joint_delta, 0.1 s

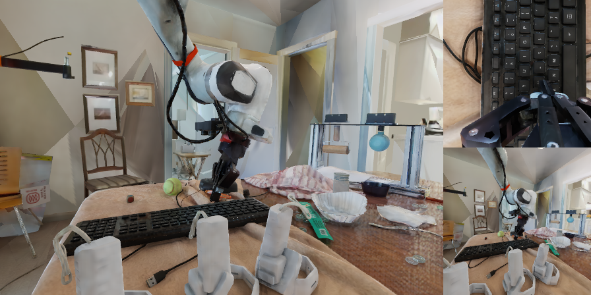R joints 15 33 -14 -103 14 115 16, 558 58 68, -33 9 -94, 36 93 -4, 0. Camera 186 -389 246, 65 75 -9, 76 -65 2

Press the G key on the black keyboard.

R499517501510502509499499
